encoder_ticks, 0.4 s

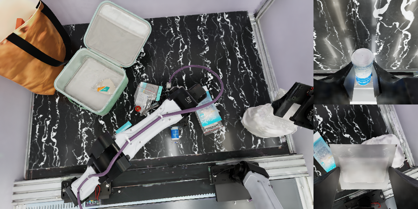R joints -26 58 73 -64 -1 -1, 215 -403 272, 61 -26 -75, -40 -92 0, 85. L joints -57 135 119 -75 0 -55, 216 -73 60, -1 2 -100, -4 -100 -2, 28. Camera 146 3 768, 22 -2 -97, -9 -100 0
1756,2711,2883,1318,2033,2031,85,1395,3590,3401,1200,2050,1426,28

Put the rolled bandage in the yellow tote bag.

1756,2711,2883,1318,2033,2031,79,1444,3386,3207,1270,1940,1459,0
